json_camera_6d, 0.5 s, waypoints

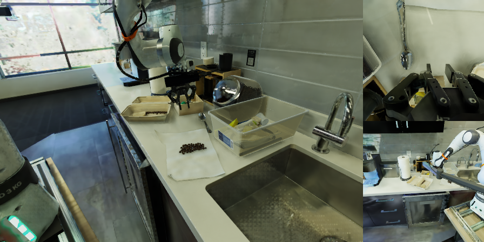R 13 -70 868, 18 83 52, -98 20 1, 35. Camera 418, -5 -89 -46
{"arm": {"position": [0.013, -0.070, 0.868], "rotation": [0.100, 0.513, -0.853, -0.979, 0.204, 0.008], "gripper": 0.035}}

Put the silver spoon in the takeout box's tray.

{"arm": {"position": [0.087, -0.054, 0.839], "rotation": [0.152, 0.467, -0.871, -0.970, 0.241, -0.040], "gripper": 0.024}}
